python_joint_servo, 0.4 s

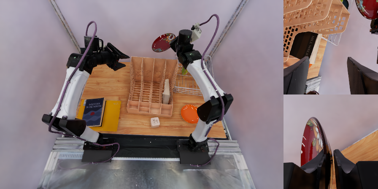R joints 18 107 114 -19 23 47, 547 -167 396, 98 -9 -19, -19 -73 -65, 10. L joints -13 89 109 -52 22 -64, 373 120 401, 67 -54 -50, 25 -48 84, 47. Camera -108 12 855, 51 2 -86, 2 -100 -1
right.servo_j([0.319, 1.862, 1.990, -0.335, 0.398, 0.815])
right.gripper.move(0.010)
left.servo_j([-0.230, 1.559, 1.907, -0.908, 0.388, -1.117])
left.gripper.move(0.047)

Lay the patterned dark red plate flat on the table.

right.servo_j([0.559, 1.539, 1.574, -0.335, 0.495, 1.194])
right.gripper.move(0.000)
left.gripper.move(0.046)
